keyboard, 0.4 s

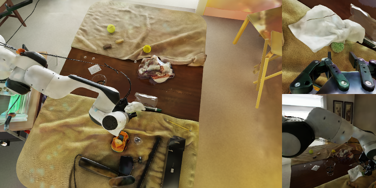R -72 1180 452, 19 88 42, 93 -30 21, 47. Camera 1252, 0 89 46, 100 0 0

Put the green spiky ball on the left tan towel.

> d7 f31 w16
